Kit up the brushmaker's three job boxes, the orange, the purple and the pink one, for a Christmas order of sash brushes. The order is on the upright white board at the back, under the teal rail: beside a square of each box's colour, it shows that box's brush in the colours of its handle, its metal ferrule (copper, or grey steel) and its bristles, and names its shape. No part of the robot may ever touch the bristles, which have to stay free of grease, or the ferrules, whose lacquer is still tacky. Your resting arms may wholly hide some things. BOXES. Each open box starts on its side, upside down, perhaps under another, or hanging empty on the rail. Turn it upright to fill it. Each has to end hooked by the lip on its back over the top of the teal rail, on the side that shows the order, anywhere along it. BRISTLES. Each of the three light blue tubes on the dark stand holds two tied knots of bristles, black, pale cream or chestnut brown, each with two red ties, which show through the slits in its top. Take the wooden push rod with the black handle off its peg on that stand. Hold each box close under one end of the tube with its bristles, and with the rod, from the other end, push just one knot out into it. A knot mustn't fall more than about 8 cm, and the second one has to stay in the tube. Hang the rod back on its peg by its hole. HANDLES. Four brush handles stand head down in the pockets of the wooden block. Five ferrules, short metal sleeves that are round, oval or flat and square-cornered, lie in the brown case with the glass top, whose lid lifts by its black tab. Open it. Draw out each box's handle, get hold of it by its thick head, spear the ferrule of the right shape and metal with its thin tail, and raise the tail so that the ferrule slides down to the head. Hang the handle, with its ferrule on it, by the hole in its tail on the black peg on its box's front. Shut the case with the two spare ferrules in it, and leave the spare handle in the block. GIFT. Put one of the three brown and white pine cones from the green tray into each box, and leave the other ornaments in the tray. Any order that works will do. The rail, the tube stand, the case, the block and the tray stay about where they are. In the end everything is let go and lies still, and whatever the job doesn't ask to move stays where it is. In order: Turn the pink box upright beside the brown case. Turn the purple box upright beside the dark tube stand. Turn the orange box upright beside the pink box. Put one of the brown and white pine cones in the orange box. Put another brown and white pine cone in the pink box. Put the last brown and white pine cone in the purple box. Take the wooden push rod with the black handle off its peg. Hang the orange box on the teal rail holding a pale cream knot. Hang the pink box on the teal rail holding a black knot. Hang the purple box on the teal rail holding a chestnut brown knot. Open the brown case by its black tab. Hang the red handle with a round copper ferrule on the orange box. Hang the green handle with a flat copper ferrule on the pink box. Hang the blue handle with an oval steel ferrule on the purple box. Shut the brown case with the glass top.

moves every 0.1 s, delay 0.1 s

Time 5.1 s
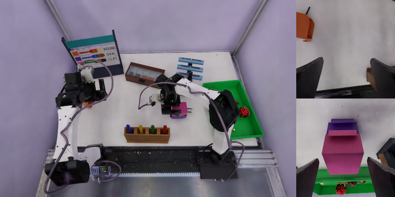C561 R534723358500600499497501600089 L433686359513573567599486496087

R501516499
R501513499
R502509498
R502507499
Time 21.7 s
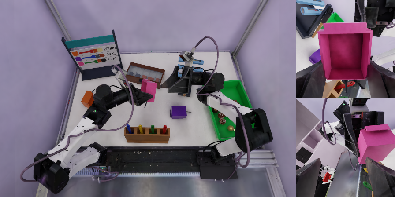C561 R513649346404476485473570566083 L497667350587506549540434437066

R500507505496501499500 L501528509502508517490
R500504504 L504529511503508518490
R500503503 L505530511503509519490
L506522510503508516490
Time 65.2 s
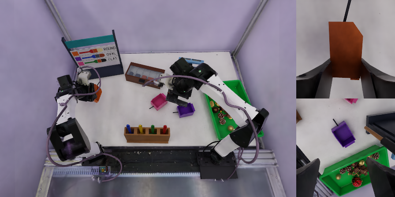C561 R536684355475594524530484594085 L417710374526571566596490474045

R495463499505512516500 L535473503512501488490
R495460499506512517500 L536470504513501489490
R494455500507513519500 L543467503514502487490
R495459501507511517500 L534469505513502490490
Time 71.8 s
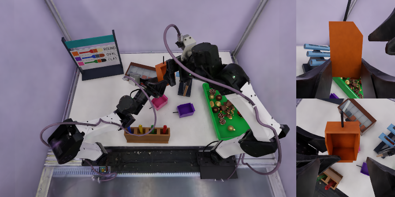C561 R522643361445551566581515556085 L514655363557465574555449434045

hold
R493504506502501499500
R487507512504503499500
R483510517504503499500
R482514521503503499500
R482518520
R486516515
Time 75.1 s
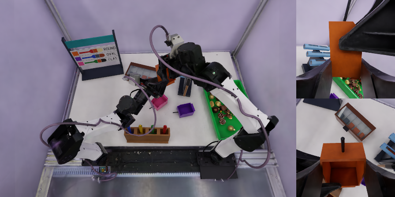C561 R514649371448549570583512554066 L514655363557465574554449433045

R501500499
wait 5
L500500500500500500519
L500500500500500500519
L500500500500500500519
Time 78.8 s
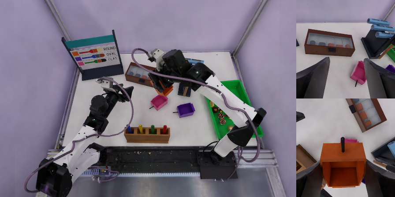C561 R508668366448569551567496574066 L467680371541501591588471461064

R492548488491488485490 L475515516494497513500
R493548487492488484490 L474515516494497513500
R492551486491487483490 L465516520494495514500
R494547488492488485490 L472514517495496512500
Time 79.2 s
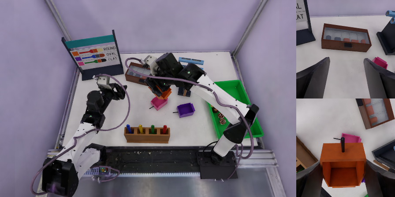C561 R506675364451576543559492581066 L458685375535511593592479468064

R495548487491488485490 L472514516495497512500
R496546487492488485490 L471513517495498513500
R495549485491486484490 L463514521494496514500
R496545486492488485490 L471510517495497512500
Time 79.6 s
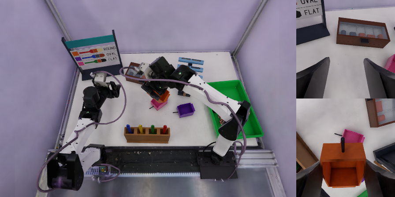C561 R503684362455582536550490586066 L448691380528520594596487474064

R495551484491486483490 L472511516495497512500
R495553483491485482490 L471512516495497512500
R496548484491486484490 L472510515496497511500
R496552483490485482490 L481507510496498508500
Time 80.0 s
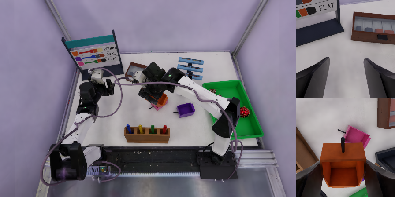C561 R501694360462588527538488592066 L439695385521527594598495480064

R496552483491483481490 L493501505498501505500
R497543485492485484490 L498496504499501503500
R497546483492484483490 L498496504
R499548482491483482490 L498497503
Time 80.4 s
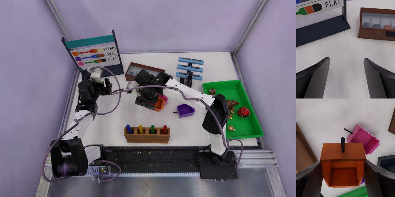C561 R498706357471594518524489597066 L436696386519530594598499480064

R500540485492486484490 L498498503
R500546484492484482490 L498498503
R503549483491483480490 L498500502
R504541485492485483490 L498502500
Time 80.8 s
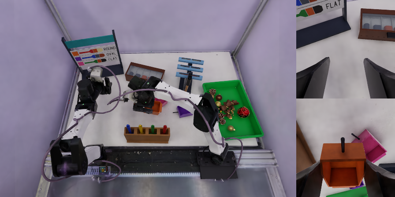C561 R495716355480598510509492599066 L436695387519530593598500480064

R507542485492486483490
R510538486493487484490
R510535488494488485490
R510528489495491487490
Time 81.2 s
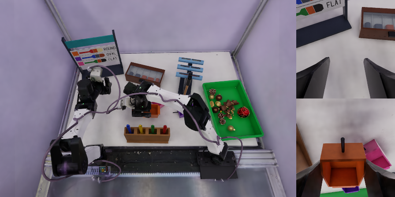C561 R493726353489599504496495600066 L435696387518531593598500480064

R512526490495494489490
R513523491496497491490
R513523493497498492490
R513525493497498492490
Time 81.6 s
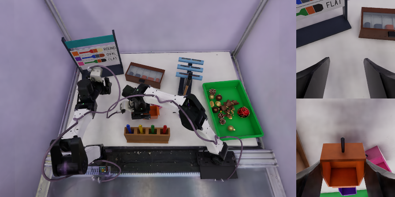C561 R492730352492600503491497600066 L435696387519531593598500480064

R514528492496498491490
R515529491496498491490
R515530491496499491490
R516529491496499491490
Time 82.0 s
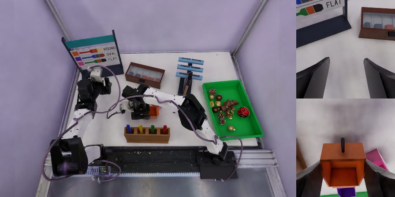C561 R492732353492600503491496599066 L435696387519531593598500480064

R515526491496499491490
R515523491496499491490
R516521491496499491490
R516520491496499491490
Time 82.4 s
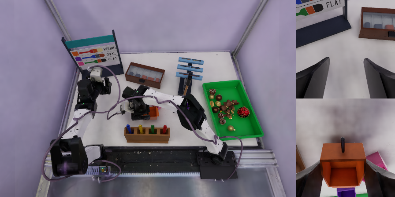C561 R492734353492600503491496599066 L435696387519531593598500480064

R516520490496499491490
R517520490496499491490
R515518491496499492490
R511511493497499494490
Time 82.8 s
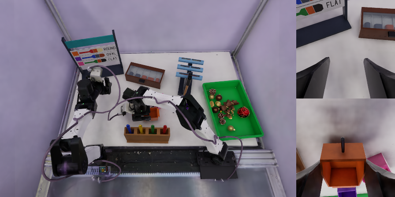C561 R494737352495600501490498600066 L435696387519531593598500480064

R506503496499499497490
R503497498
R502497498
R500496499
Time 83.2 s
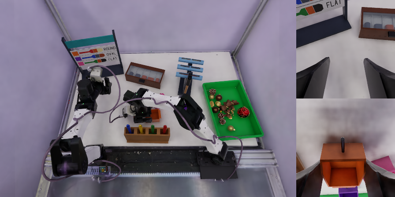C561 R496740351499600500490500599066 L435696387519531593598500480064

R500496499
R499496500
R499496500
R499496501
R499496501
R499496501
R499496501
R499497501
R499497501500500501522
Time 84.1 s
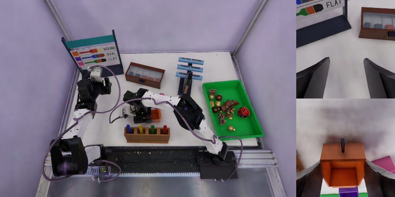C561 R496740350500600500489500599066 L435696387519531593598500480064

R499497501500500501522
R499497501500500501521
R499497501
hold
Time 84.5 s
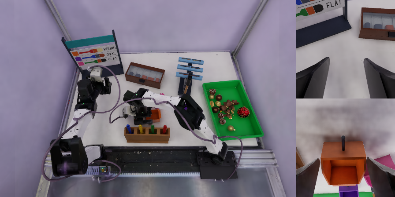C561 R496740350500600500489500599085 L435696387519531593598500480064

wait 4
R500484501
R500467501
R505451501501504502500
R511442500501507504500
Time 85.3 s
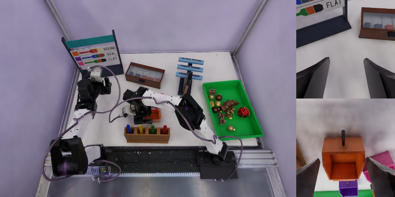C561 R496735350500600500489500599085 L435696387519531593598500480064

R527453497501511505500
R538467495500515506500
R546483495499518507500
R546496496499519507500
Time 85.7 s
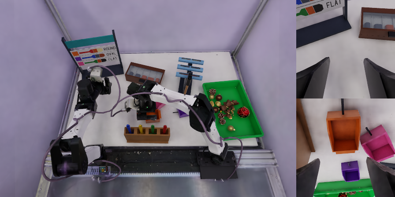C561 R504719349495600502495498600085 L435696387519531593598500480064

R539502498500519509500
R535504498501518510500
R521505500501514509500
R521504501501514509500
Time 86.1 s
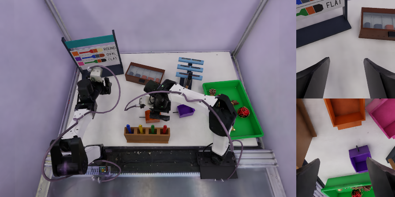C561 R521717347491600503511498599085 L435696387519531593598500480064

R523505501501514509500
R534508497500515509500
R526505499500513507500
R524503500501513508500
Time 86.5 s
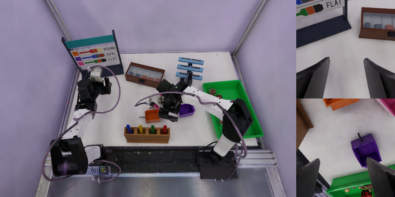C561 R532717346485599506523498597085 L435696387519531593598500480064

R524505500502513509500
R534510496500515509500
R527507499500513507500
R525504501501512508500
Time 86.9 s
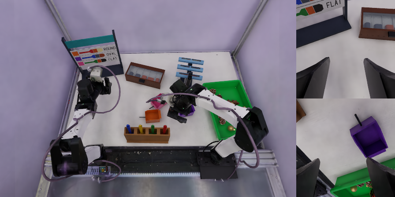C561 R543717345481598510535497594085 L435696387519531593598500480064

R525506500501511508500
R535510496501513508500
R527507499501511507500
R525506499502509507500
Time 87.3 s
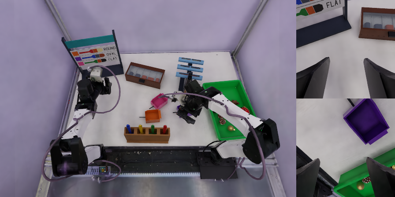C561 R555717344477596516549498587085 L435696387519531593598500480064

R526507499502509508500
R535510496501511508500
R528507498502509507500
R526506499502507507500
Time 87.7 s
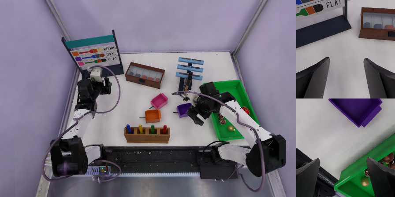C561 R566717343474594523561498580085 L435696387519531593598500480064

R527508496501507507500
R535510494501510508500
R527509495501507506500
R524508493501506507500
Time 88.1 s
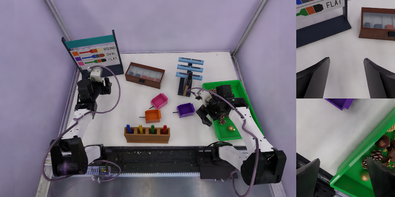C561 R578717342473591531571497570085 L435696387519531593598500480064

R525509493502506507500
R533511491502509509500
R538511490503511508500
R532511492504508508500
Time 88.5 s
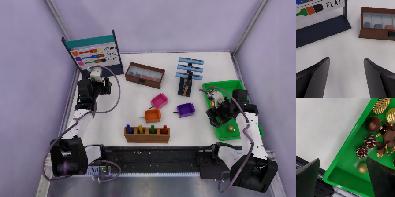C561 R589717340475589538580497560085 L435696387519531593598500480064

R525512493504506508500
R518511495504503508500
R507509499503500507500
R504510500503500507500
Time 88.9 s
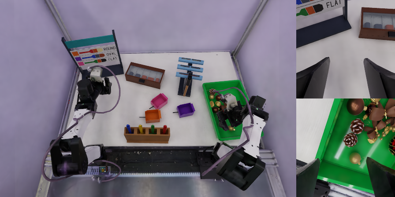C561 R601718337478586546587496549085 L435696387519531593598500480064

R502511500502500507500
R505512499502502507500
R506511500502502507500
R504510501502501506500
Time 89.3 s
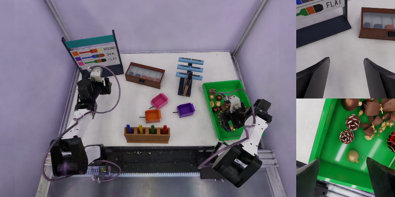C561 R604719336478585548588496547085 L435696387519531593598500480064

R503510502502501506500
R503510503502501506500
R504510503503502506500
R503509504503501506500
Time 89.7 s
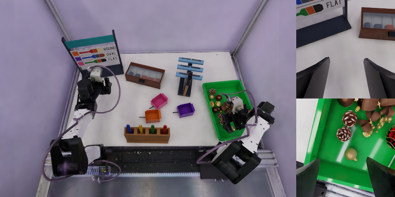C561 R606720335478584549590497544085 L435696387519531593598500480064

R500508504502500505500
R498507505502499505500
R497506505502499504500
R497506506502499504500
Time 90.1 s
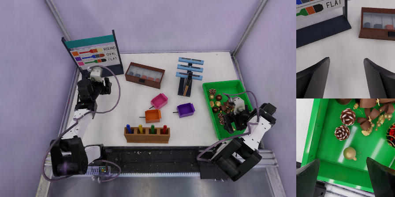C561 R607721334478584549590499543085 L435696387519531593598500480064

R497506505502499504500
R497505504501499504500
R498503503501500503500
R499501502
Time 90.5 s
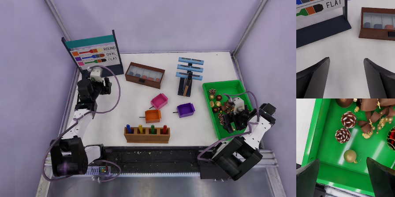C561 R606722335475583550590500544085 L435696387519531593598500480064

hold
hold
hold
hold
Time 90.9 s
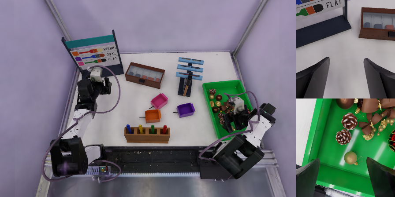C561 R606723336474582551590501544085 L435696387519531593598500480064

R498511505500500500464
R496521511500500500464
R495522511499500500473
R496521514
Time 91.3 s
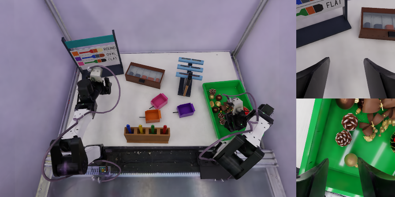C561 R605726337473582551589502545052 L435696387519531593598500480064

R500516515
R501516514500503498500
R503512510499503498500
R504511509499503497500
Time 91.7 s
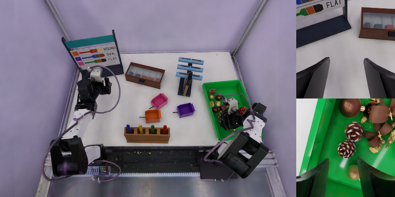C561 R603732340471581551589503546051 L435696387519531593598500480064

R504510508499503497500
R502511507499502497500
R502511506498502498500
R503510506498502498500
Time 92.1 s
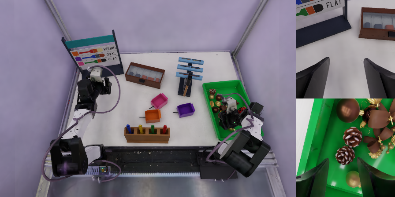C561 R602734342472581552589502545051 L435696387519531593598500480064

R503510506498502498500
R502509504498502497500
R502507503498502497500
R503504502498502497500
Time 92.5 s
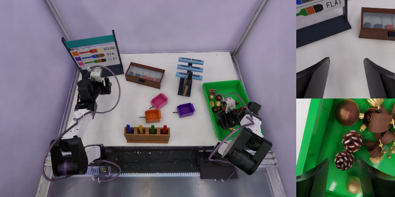C561 R602736344472581552589502545051 L435696387519531593598500480064

R504503501498502498500
R504502500498501498500
R503503500498501498500
R503502500
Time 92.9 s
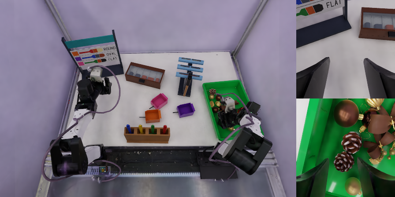C561 R602737344473581552590502544051 L435696387519531593598500480064

R502501500
hold
hold
hold
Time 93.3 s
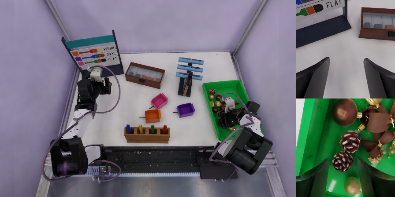C561 R603737344475582551590501543051 L435696387519531593598500480064

hold
hold
R500499501500500500460
R500499501500500500460
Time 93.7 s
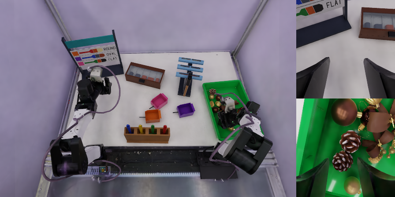C561 R603737344475582551590501543046 L435696387519531593598500480064

R500499501500500500460
R500500500500500500474
R501500500500500500474
R501499500500500500474
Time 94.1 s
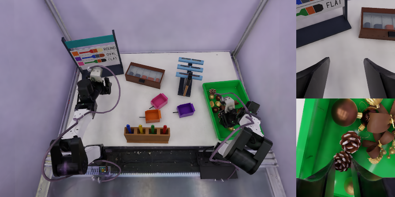C561 R603737344475582551590501543026 L435696387519531593598500480064

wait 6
R502484496
R504469491
R500455488500498500490
R493448487500496499490
R472461489497493501490
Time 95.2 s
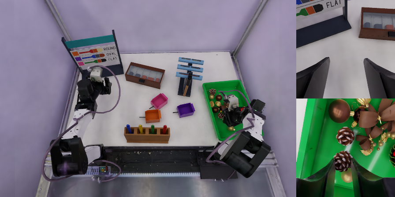C561 R605728344477582552591499542026 L435696387519531593598500480064

R457476491495491503490
R448487493493490504490
R463494494494496503490
R468494498495499502490
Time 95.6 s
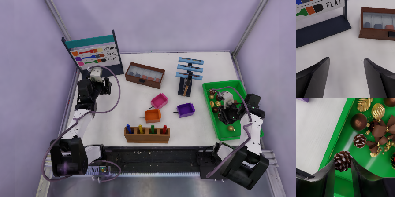C561 R593720342470583547584500554026 L435696387519531593598500480064

R468494502497500501490
R461493505498499501490
R470493506
R472493509501502500490
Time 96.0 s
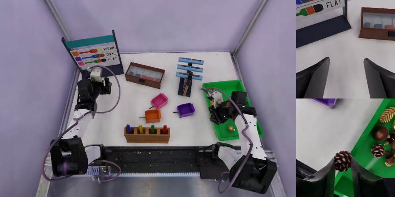C561 R581719341465585540579504561026 L435696387519531593598500480064

R470493513502502500490
R462492515502500500490
R470492515503501500490
R472492517504502501490
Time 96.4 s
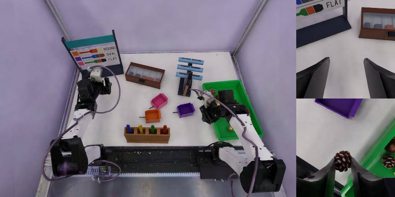C561 R570718341462585536576506565026 L435696387519531593598500480064

R469493517504503501490
R460493517504500501490
R467491516505500501490
R467491518506502502490
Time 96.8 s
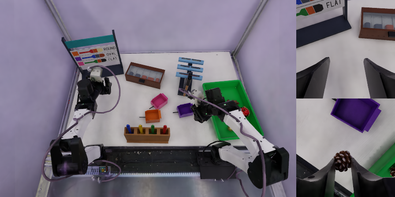C561 R559718342461586532572507569026 L435696387519531593598500480064

R466491518506503502490
R457491519506501502490
R464491517506501502490
R464491518506502503490
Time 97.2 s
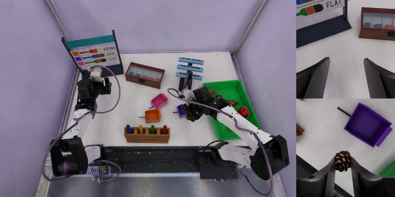C561 R548718344460587530570507572026 L435696387519531593598500480064

R463490518507502503490
R454490517507500503490
R462491515506500503490
R462491516507501504490
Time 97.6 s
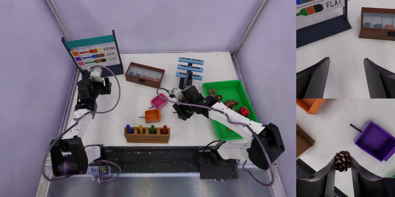C561 R537718345459586530567506574026 L435696387519531593598500480064

R461491517507501504490
R453491517507500504490
R460491514506500504490
R460491514506500504490
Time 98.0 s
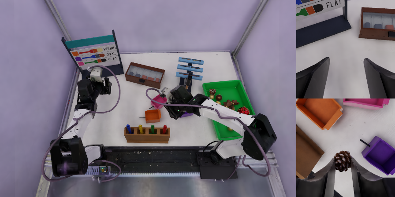C561 R526718347458586529564505577026 L435696387519531593598500480064

R459491514507501504490
R451492514507499504490
R460493512506500504490
R462495513506500504490
